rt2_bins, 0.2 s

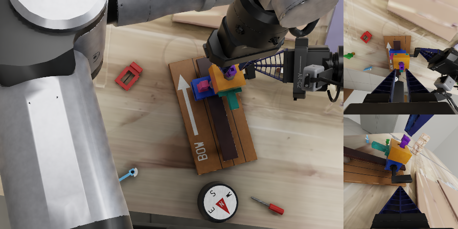R 387 -17 49, -2 93 -36, 88 19 44, 0. L 342 51 160, -10 -3 -99, 36 -93 0, 29. Camera 126 220 847, 17 -10 -98, 9 -99 12

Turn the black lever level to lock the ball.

0 129 125 129 128 128 128 255 128 128 131 128 128 128 183
